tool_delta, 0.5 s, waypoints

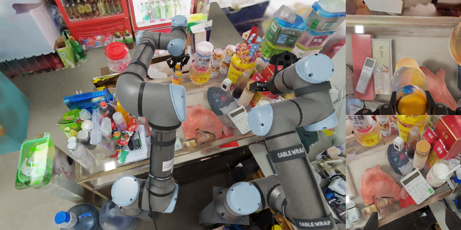R 374 634 504, 4 89 46, 100 0 -9, 88. L 35 869 855, 0 100 0, 95 0 31, 40. Camera 1097, 1 85 52, 100 -1 0

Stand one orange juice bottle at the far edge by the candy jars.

L526540505500500429460
